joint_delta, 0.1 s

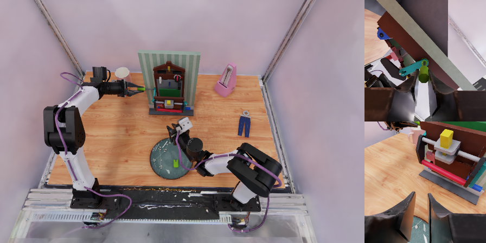R joints 53 92 25 68 18 1, 297 -9 158, 82 57 1, 57 -82 -1, 19. L joints 0 115 87 -18 55 -89, 472 142 200, 38 -82 -42, 72 -2 70, 15. Camera -120 -49 917, 50 -1 -86, 1 -100 2

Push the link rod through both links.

R500500500500500500501 L487501499506513501485
